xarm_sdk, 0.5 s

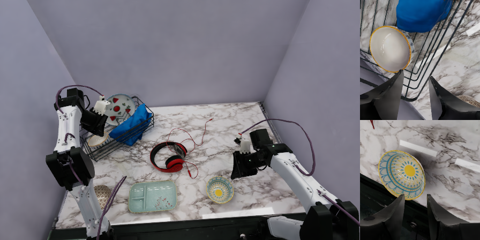R 218 -222 124, 26 45 -86, 23 -89 -39, 34. L 453 392 186, 36 -25 -90, -58 -82 -1, 36. Camera -119 30 881, 66 -3 -75, -6 -100 -2
right.set_servo_cartesian([218.2, -221.9, 124.2, -155.3, -19.6, 5.9])
right.set_gripper_position(323)
left.set_servo_cartesian([452.8, 392.3, 185.7, -179.5, -26.0, -35.4])
left.set_gripper_position(342)

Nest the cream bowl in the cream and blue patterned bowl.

right.set_servo_cartesian([218.3, -221.9, 124.2, -155.3, -19.6, 5.9])
right.set_gripper_position(325)
left.set_servo_cartesian([486.7, 397.8, 159.9, -183.5, -24.6, -21.5])
left.set_gripper_position(367)
